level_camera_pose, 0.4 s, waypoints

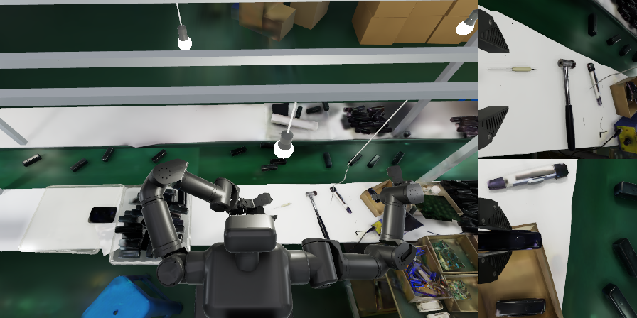R 712 1238 533, -9 95 30, 99 4 16, 28. L 166 1189 452, 64 72 28, 23 16 -96, 72. Camera 1341, 0 85 52, 100 0 0
R678809383491595530599504516028 L541797363564572528523516404072

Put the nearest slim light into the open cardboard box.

R688810383498596529600500507014 L541797363564572528524516404072
